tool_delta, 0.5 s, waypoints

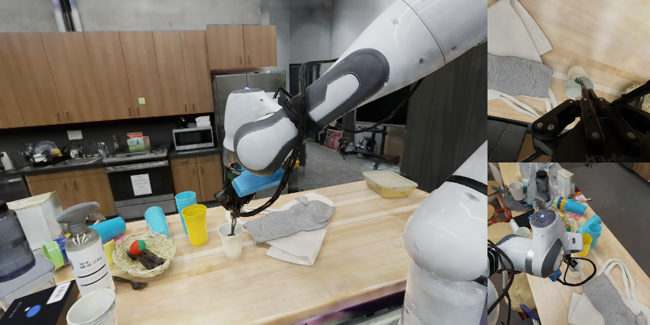R -49 302 550, -17 96 22, -84 -2 -54, 9. Camera 470, -2 27 96, 100 8 0

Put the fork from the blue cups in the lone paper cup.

R502499524503499501491
